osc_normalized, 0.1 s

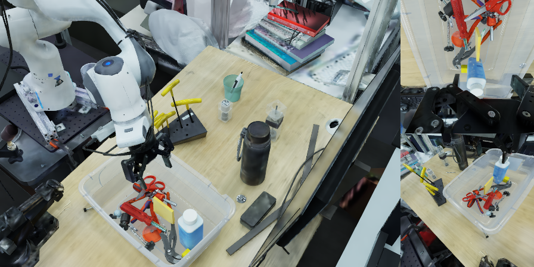R 639 -130 212, 34 -2 -94, 6 100 0, 88. Camera 1146 -578 1152, -41 51 -75, 78 62 0

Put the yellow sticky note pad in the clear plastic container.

[0.000, 0.000, 0.000, 0.000, 0.000, 0.000, -0.99]
